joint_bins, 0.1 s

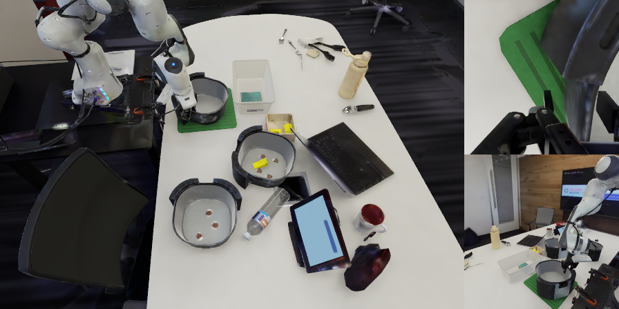R joints -39 38 23 -149 38 189 -30, 369 -97 82, 8 14 -99, 48 86 16, 46. Camera 443 -1034 1120, 7 55 -83, 99 -13 0

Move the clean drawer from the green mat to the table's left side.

128 128 128 128 128 128 128 124
